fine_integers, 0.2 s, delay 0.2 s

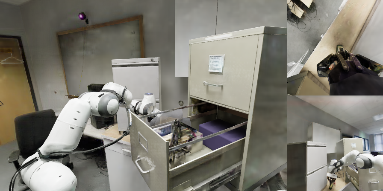R 765 -11 95, 21 3 -98, 75 64 18, 28. Camera -175 -548 681, 81 53 -25, 54 -84 -5
76509,-1102,9531,12569,26778,1749,2826

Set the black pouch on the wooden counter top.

77729,-1992,10165,12828,26456,1495,3567
